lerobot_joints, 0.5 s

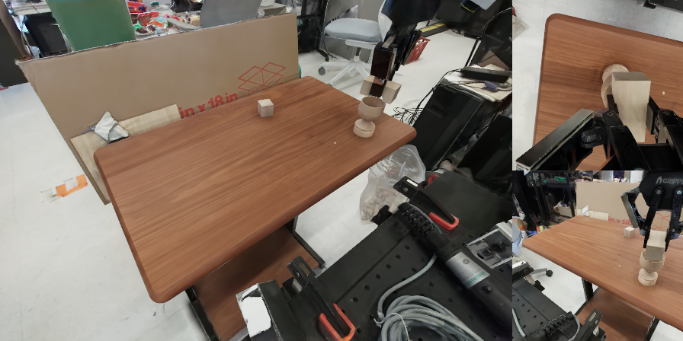R joints -5 11 -14 -133 4 145 -36, 494 -165 105, 0 0 -100, -26 97 0, 30. Camera 256 276 321, 59 -40 -70, -55 -83 1
{"j1.pos": -4.7, "j2.pos": 11.0, "j3.pos": -13.7, "j4.pos": -133.2, "j5.pos": 3.6, "j6.pos": 144.8, "j7.pos": -36.1, "grip.pos": 34}

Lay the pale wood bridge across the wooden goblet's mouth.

{"j1.pos": -4.7, "j2.pos": 12.8, "j3.pos": -13.5, "j4.pos": -132.8, "j5.pos": 4.2, "j6.pos": 146.1, "j7.pos": -36.5, "grip.pos": 0}
